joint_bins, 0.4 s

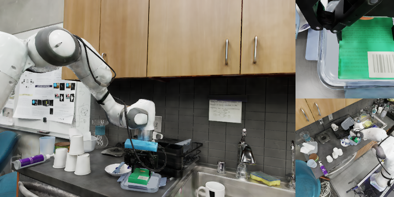R joints -6 23 -11 -110 8 131 -34, 589 -169 35, -3 3 -100, 20 -98 -4, 76. Camera -173 -529 381, 91 41 1, 41 -91 3

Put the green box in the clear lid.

128 131 129 126 129 134 127 104
